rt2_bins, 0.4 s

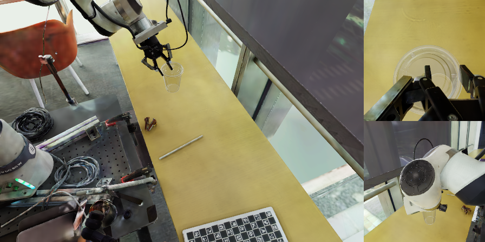R 554 257 122, 33 -59 -74, -95 -19 -27, 45. Camera 356 -457 756, 21 56 -80, 94 -35 0

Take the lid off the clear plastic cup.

0 122 127 123 124 152 127 243
